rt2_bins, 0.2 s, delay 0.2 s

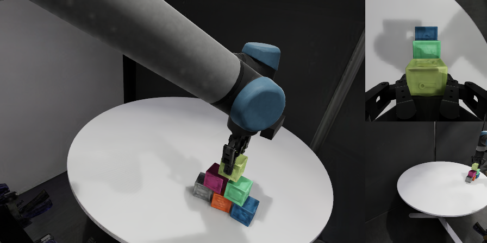R 598 -315 152, 0 0 -100, -100 0 0, 45. Camera 115 -449 515, 75 47 -47, 58 -81 10

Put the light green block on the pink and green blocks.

0 128 128 128 128 128 128 239
